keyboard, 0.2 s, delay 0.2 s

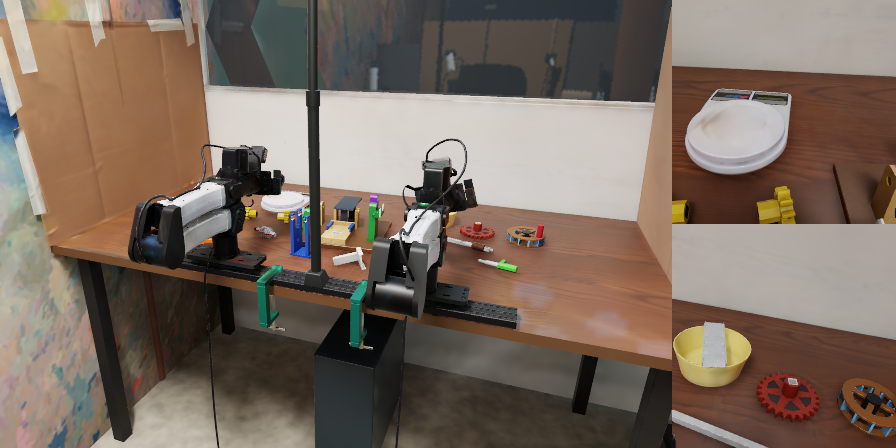R 290 379 1200, 41 7 91, 89 -26 -38, 94. L -198 395 1378, 32 14 94, 95 -3 -32, 94. Camera 575, 0 36 93, 100 0 0

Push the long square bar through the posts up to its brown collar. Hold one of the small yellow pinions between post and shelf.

R> d15 f11 w4 k4 e4 j13 L> d2 f12 w12 k7 e3 j12
